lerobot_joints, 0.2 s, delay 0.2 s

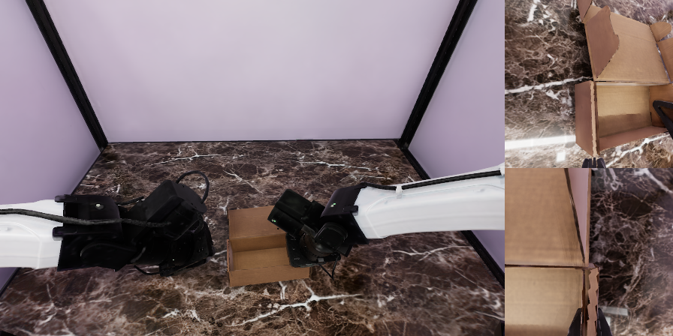R joints 62 105 65 -36 19 49, 244 -114 35, 39 3 -92, 10 -99 1, 10. L joints -62 83 54 -27 -11 -71, 201 93 115, 43 -40 -81, 11 -87 48, 0. Camera -87 1 580, 76 0 -65, 0 -100 -1
{"right_j1.pos": 62.0, "right_j2.pos": 104.8, "right_j3.pos": 65.4, "right_j4.pos": -36.4, "right_j5.pos": 18.7, "right_j6.pos": 49.0, "right_grip.pos": 11, "left_j1.pos": -61.5, "left_j2.pos": 83.0, "left_j3.pos": 54.3, "left_j4.pos": -26.8, "left_j5.pos": -11.1, "left_j6.pos": -71.4, "left_grip.pos": 0}

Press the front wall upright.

{"right_j1.pos": 62.0, "right_j2.pos": 105.6, "right_j3.pos": 64.7, "right_j4.pos": -35.0, "right_j5.pos": 18.7, "right_j6.pos": 49.1, "right_grip.pos": 9, "left_j1.pos": -61.5, "left_j2.pos": 83.0, "left_j3.pos": 54.3, "left_j4.pos": -26.8, "left_j5.pos": -11.1, "left_j6.pos": -71.4, "left_grip.pos": 0}
